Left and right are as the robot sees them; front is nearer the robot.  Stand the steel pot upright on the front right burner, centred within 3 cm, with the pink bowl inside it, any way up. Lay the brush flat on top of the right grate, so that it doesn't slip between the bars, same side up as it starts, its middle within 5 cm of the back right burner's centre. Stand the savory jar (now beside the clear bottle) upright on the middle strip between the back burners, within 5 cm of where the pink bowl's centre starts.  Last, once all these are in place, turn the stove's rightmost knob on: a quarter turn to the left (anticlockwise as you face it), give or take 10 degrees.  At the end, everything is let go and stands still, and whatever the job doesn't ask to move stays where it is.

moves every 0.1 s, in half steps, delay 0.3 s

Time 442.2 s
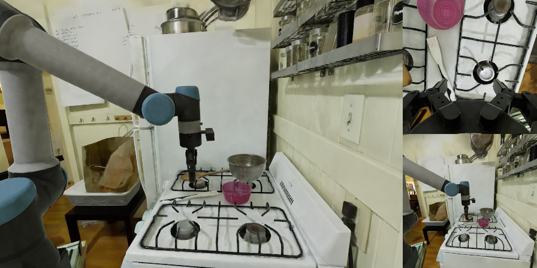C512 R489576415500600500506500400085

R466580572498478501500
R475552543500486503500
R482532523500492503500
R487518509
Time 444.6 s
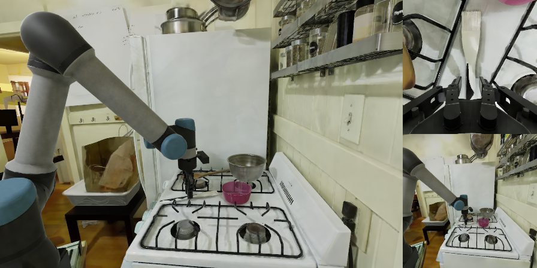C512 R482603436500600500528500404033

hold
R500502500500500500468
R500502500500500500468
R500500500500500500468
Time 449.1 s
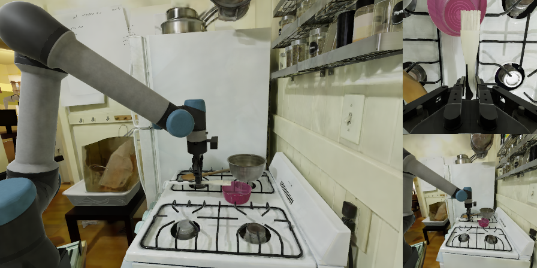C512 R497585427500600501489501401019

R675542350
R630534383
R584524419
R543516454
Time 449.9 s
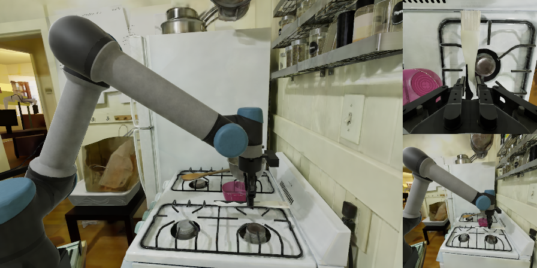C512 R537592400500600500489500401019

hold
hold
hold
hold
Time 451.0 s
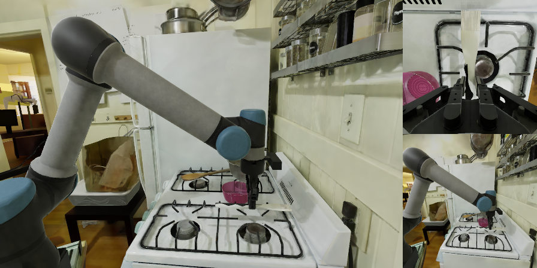C512 R538594399500600500489500401019

R498508501500500500514
R498506501500500500512
R497504502
hold
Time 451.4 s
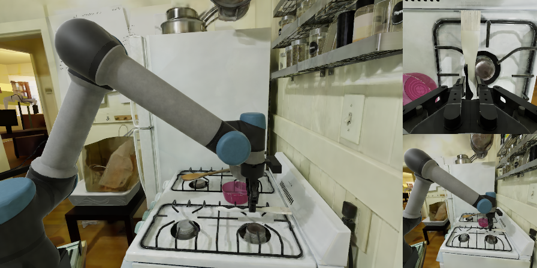C512 R538596399500600500489500401026

hold
hold
hold
hold
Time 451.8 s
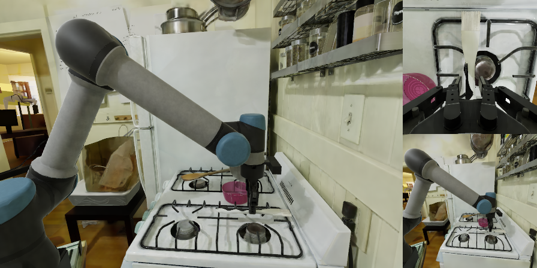C512 R537597399500600500489500401032

hold
R494482509504500499500
R488464521509500499500
R474444549523500498500
R460428574535500497500
R452422587544500495500
R448420595545500494500
R460438574536500496500
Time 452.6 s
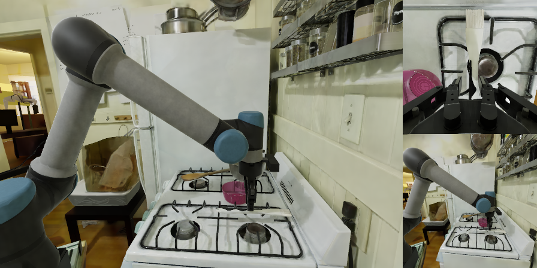C512 R536594402500600504489504401032

R474456549525500497500
R486472528513500498500
R494484512506500498500
R498490504
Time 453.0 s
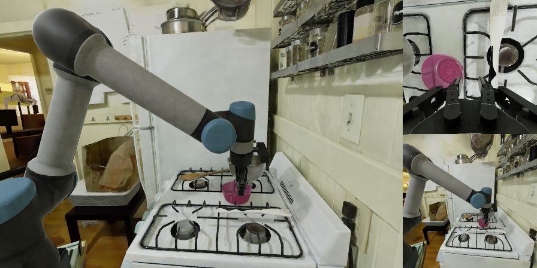C512 R530586412502598521490521403032

R500492503
R500494500
R500496500
hold
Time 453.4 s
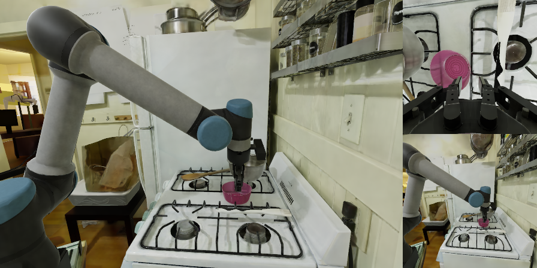C512 R529584414502597525490525404032

hold
hold
hold
hold
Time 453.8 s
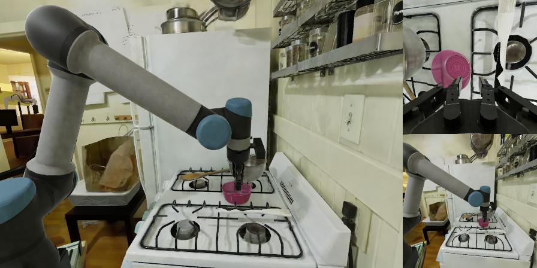C512 R529583414503597526490526404032

R501512502
R501524504
R501536509
R500546510
R499550513
R498542511
R498544511
R498546511
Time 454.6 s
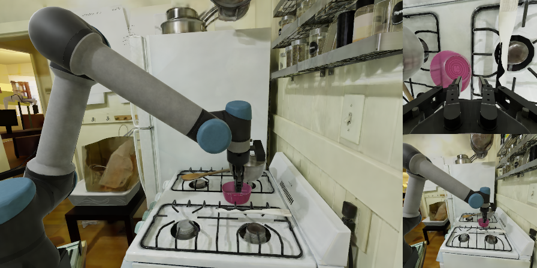C512 R529586415503597526490526404032

R498548511
R498552511
R498554511
R499544508
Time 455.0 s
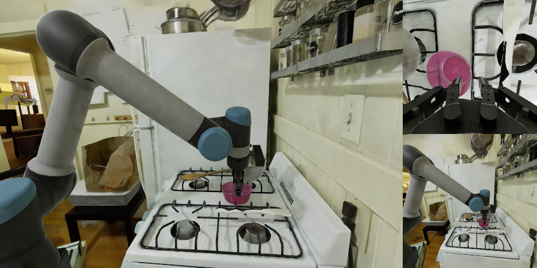C512 R529590417503597526490526404032

R498534507501500502468
R498522504501500502468
R500516503501500502468
R498510501
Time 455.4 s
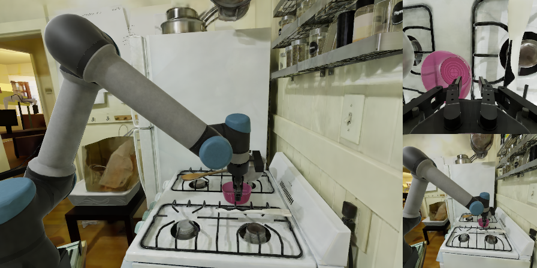C512 R529596418503597526490526404032

R498508501500500500477
R498506501500500500491
R498506501
R498504501
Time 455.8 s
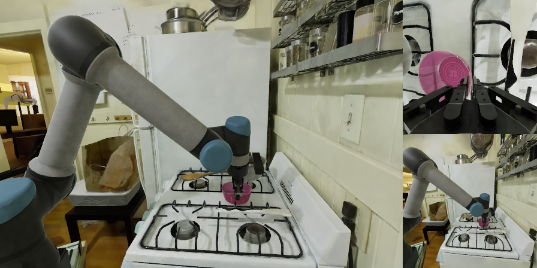C512 R529597418503597526490526404006

R497504500
R497504500
R497504500
R497504500
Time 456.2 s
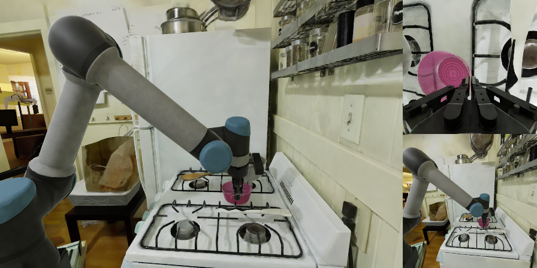C512 R529598418503596526490526404003

R497504500
R495478496
R494452492
R490410483
R487374475
R491344477
R495326484
R499360488
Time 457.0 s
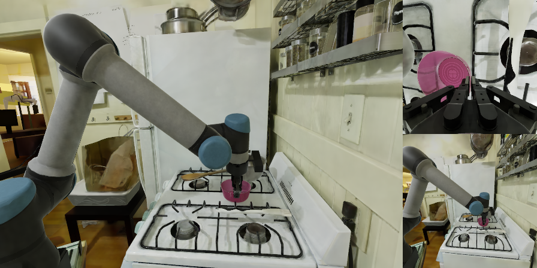C512 R528592417502597526490526404003

R514366519
R527374547
R542376578
R551374601
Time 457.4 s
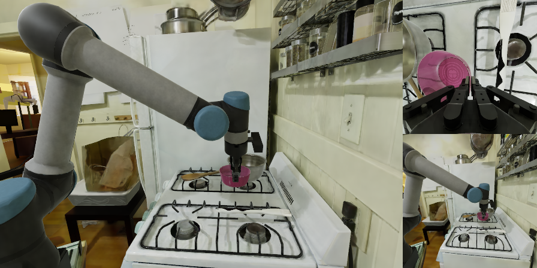C512 R527576416502597526490526404003

R555382609
R554392612
R541420584
R527446557
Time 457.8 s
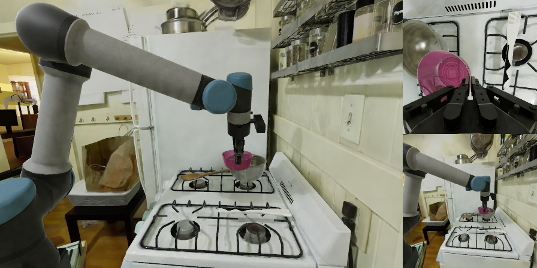C512 R531562424503597526490526404003

R515468531
R508482514
R505488506
R501492502
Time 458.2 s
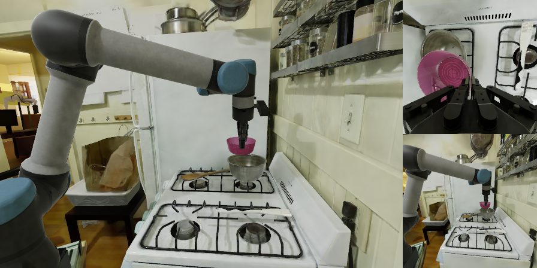C512 R536552435503596526490526404003

hold
hold
hold
hold
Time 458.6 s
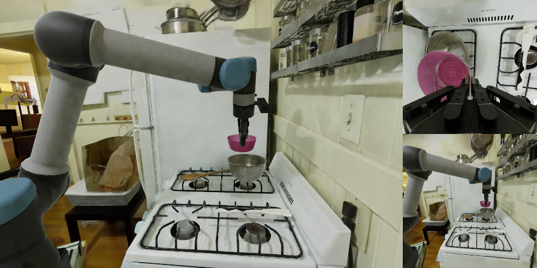C512 R537550436503597526490526404003

R513528518491500504497
R541590567470502507497
R560654617451500508497
R561672634446500507497
R546642610456500505497
R527598577471500501497
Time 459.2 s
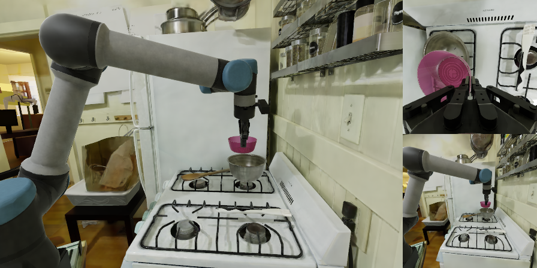C512 R539554439502598522489522403003

R513556542483500500497
R506530522493500500497
R503514510
R502508506
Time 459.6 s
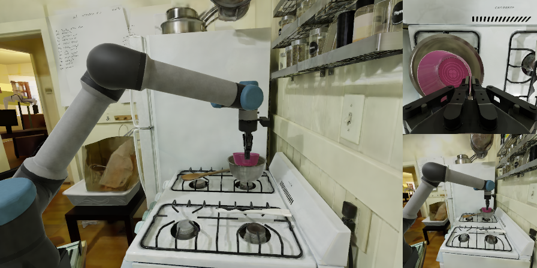C512 R545571452499600503489503401003

R500504503
hold
hold
hold
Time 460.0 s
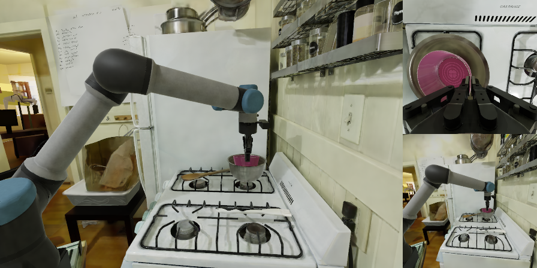C512 R546574454499600501489500401003

hold
R499510498
R499522498
R499534498
R502544499
R502548499
R502552499
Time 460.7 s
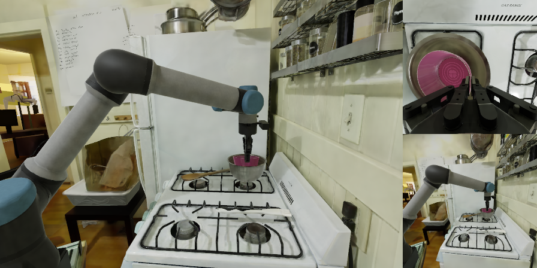C512 R546575454499600501489501401003

R499552498
R499542498498500501517
R499530498498500501517
R499518498500500500517
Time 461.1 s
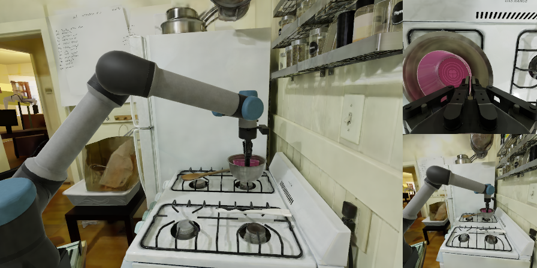C512 R546580454499600501489501401003

R499512498500500500517
R499508498500500500510
R499504498
R500502500
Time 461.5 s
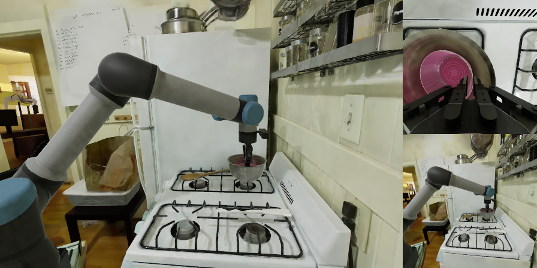C512 R546584454499600501489500401020

hold
hold
hold
hold
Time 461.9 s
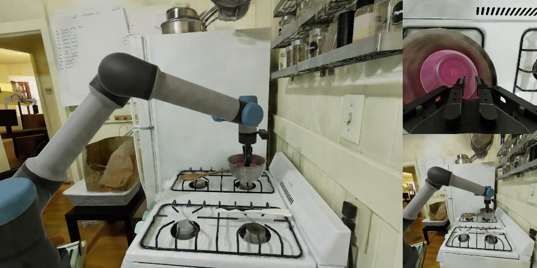C512 R546584454499600500489500401020

hold
R502470499
R502440499
R504398485500500493500
R507362472499498486500
R513342446499498471500
R516332424498498460500
R513368433498498464533
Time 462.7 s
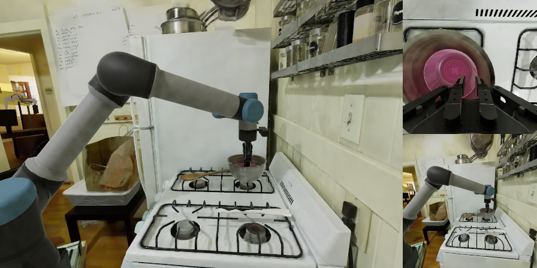C512 R545579454499600500489500401020

R515370422498498460533
R516368414497498455533
R518358403496498451533
R518346393497498448524
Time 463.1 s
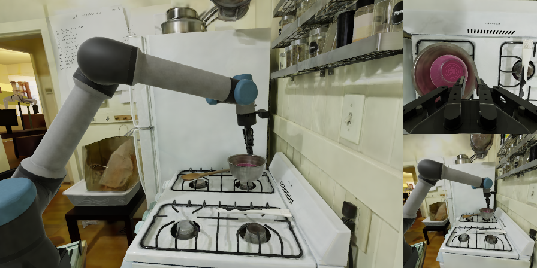C512 R547562447512599500490501400020

R514378413497498458509
R512376412497498458500
R513372409497498455500
R516360399497498452500
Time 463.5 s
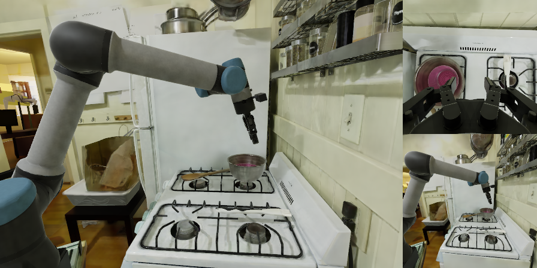C512 R549546436530595499491501400053

R517348391497498448500
R512378415498498460500
R512376412498498457500
R511370410497498455500
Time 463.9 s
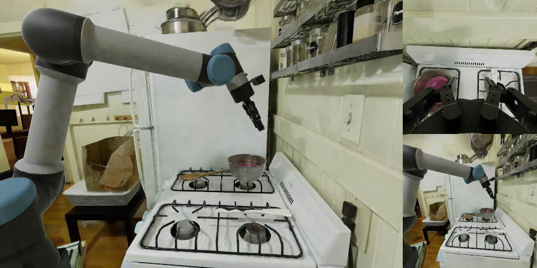C512 R551532426547588498493501400053

R514358401496498451500
R515346392496498446500
R510378416497498458500
R512374415497498458500
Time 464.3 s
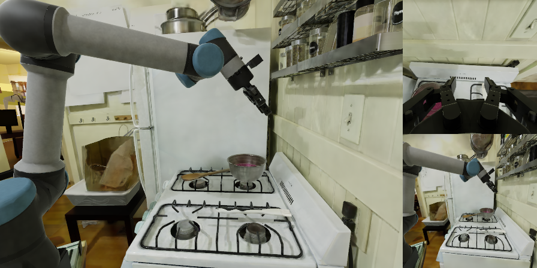C512 R554515414564577498494502400053

R514370413497498455500
R533356419498496450500
R549342425497496445500
R566346444497496445500
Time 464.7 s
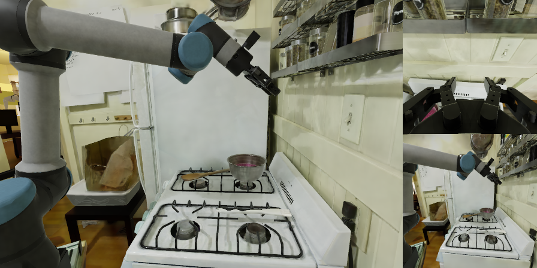C512 R556499403577563497496501400053

R579350462497496448500
R562388477496498461500
R545424487497500472500
R524456492498500484500
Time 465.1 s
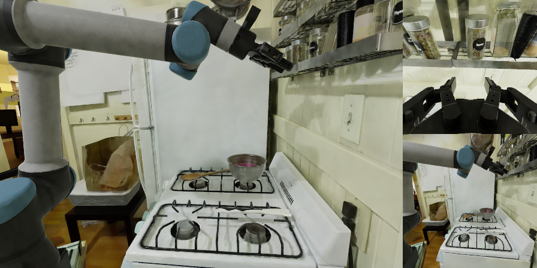C512 R561484396588548498497501400053

R512476496499500491500
R505486496
R502490496
R500494497
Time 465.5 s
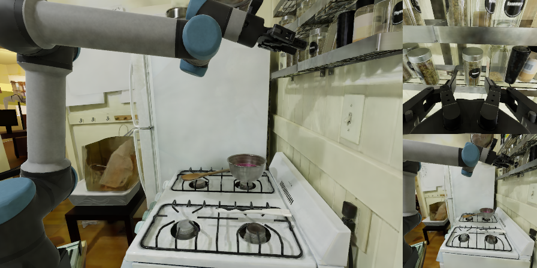C512 R568474394593536498498500400053

R500496497
hold
hold
hold
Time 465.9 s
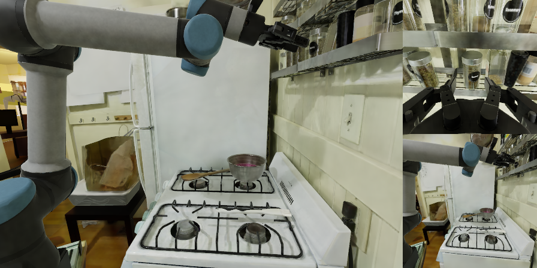C512 R568472394594534498498500400053

hold
R510502500
R522502499
R533502498
R543502498
R548502497
R549502496
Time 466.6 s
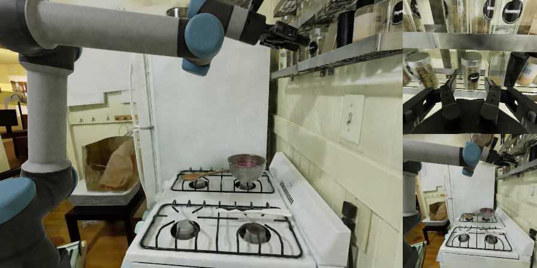C512 R569472393594534498498500400053

R549502496
R549502496
R538502497
R528502497
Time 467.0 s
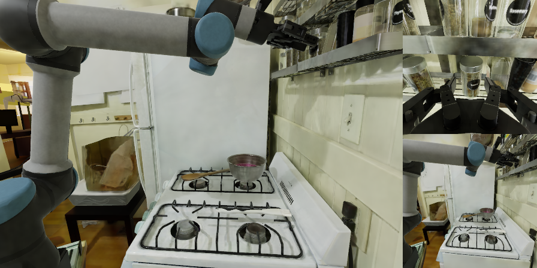C512 R574472393594534498498500400053

R517502500
R512504499
R507504500501500502460
R504504499501500502460
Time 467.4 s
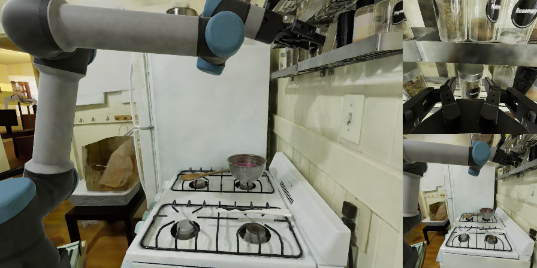C512 R579472393594534498498500400053

R503504500501500502460
hold
R500502500500500500460
R500502500500500500460
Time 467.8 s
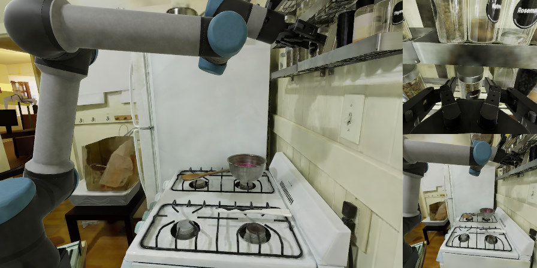C512 R580472392594534498498500400044

R500502500500500500460
R500502500500500500460
hold
hold
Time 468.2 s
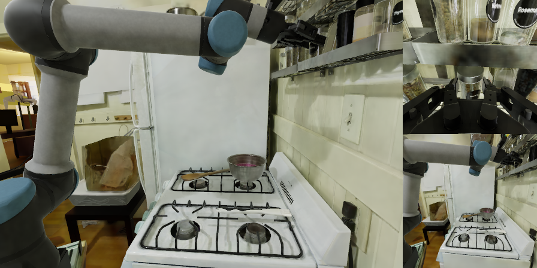C512 R580472392594534498498500400040

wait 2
R500492500
R500480500
R500470500
R500460500
R497464500
R494470499
R490478500
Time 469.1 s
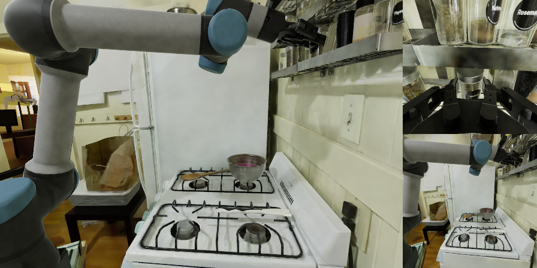C512 R580471392594535498498500400040

R483480500
R473482500
R463484500
R454486501
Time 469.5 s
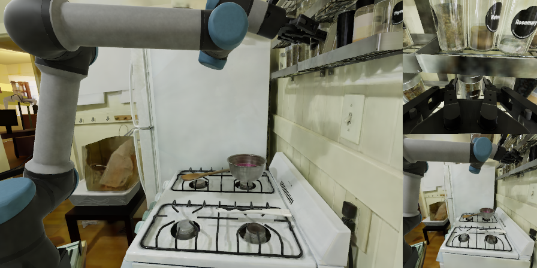C512 R580469392594535498498500400040

R450486502
R445486503
R451486504
R451486504
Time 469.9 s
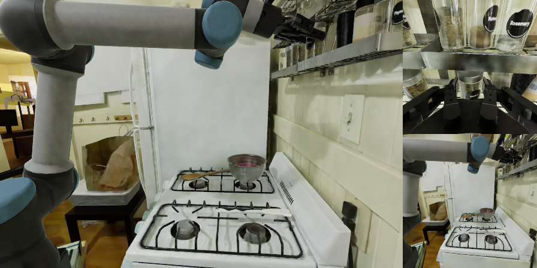C512 R577469392594535498498500400041

R449488505
R448488506
R445490506
R445492506
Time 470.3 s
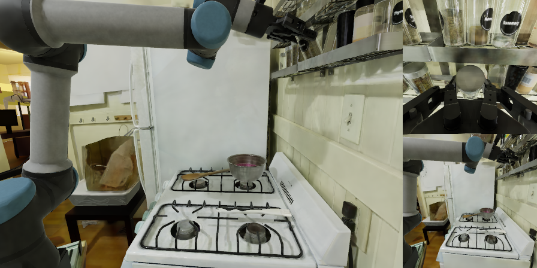C512 R572468392594535498498500400040

R452492505
R442478505
R429460505
R418446506
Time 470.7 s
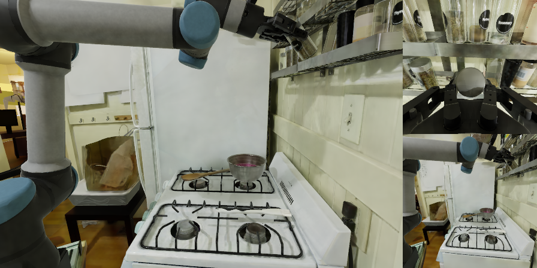C512 R566468392594535498498500400040

R408436506
R426446504
R446460504
R465474503
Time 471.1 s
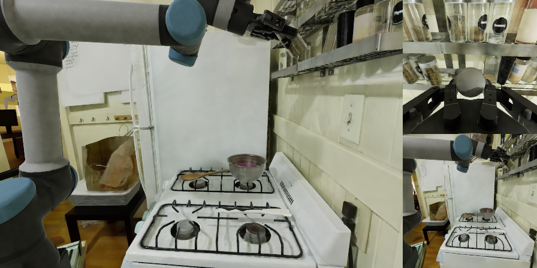C512 R559465392594535498498500400040

R480482503
R487486502
R490488503
R492490503
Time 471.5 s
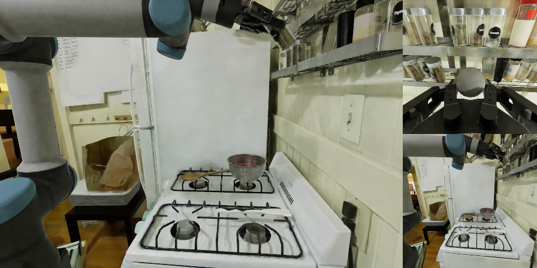C512 R553461393594535498498500400040

R494494502
R498496501
hold
hold
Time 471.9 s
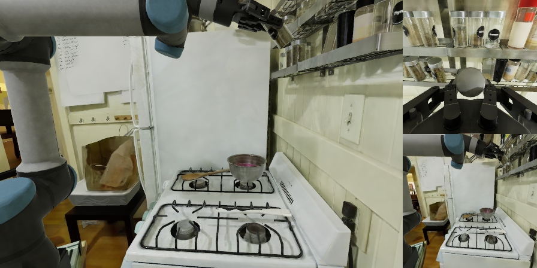C512 R551460393594535498498500400040

hold
R507508502498498501490
R514530509495492506490
R525566521489484513490
R540610535484474519490
R553656548477462526490
